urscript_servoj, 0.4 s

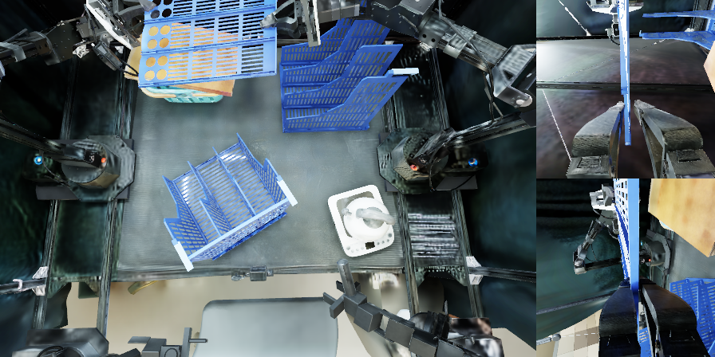R joints -44 -9 19 79 40 1, 212 -33 345, 4 97 -26, 1 -26 -97, 3. L joints 84 -2 43 -106 86 -138, 303 224 300, 11 -98 18, 2 -17 -98, 7. Camera -231 -23 862, 22 -1 -98, -3 -100 1
servoj([-0.7724, -0.1580, 0.3323, 1.3855, 0.7056, 0.0094]) # right
rq_move(245) # right
servoj([1.4615, -0.0337, 0.7443, -1.8447, 1.5002, -2.4115]) # left
rq_move(231) # left

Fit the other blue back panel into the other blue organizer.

servoj([-0.7715, -0.1580, 0.3322, 1.3840, 0.7041, 0.0120]) # right
rq_move(255) # right
servoj([1.5145, -0.0388, 0.7622, -1.8118, 1.5415, -2.4079]) # left
rq_move(113) # left
